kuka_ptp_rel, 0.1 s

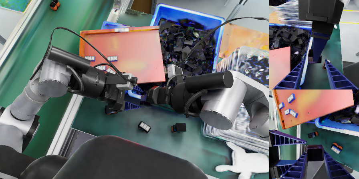R joints -75 -65 60 -122 -95 56 -25, 314 -3 225, 9 59 -80, 14 -81 -57, 41. L joints -23 38 -5 -132 79 81 117, 308 24 237, 15 -81 -57, -98 -18 -1, 53. Camera 143 -10 835, 30 10 -95, 30 -95 0

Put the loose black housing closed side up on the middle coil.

R: GRIP(29.0)
L: PTP_REL {A1 -0.12, A2 -0.28, A3 -0.47, A4 0.13, A5 -0.53, A6 -0.18, A7 -0.01}
L: GRIP(53.0)
